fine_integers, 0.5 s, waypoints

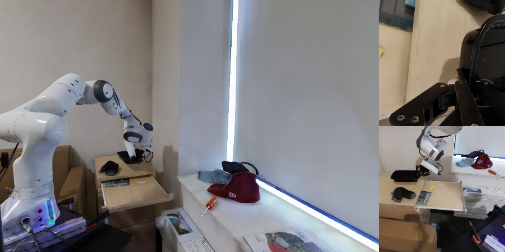R 737 202 78, 25 55 -80, 35 72 60, 13. Camera -378 -812 530, 88 46 -13, 47 -88 3
73698,20156,7770,6375,27903,9444,1286

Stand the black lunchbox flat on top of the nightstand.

76636,22038,2188,6935,27680,9036,1323
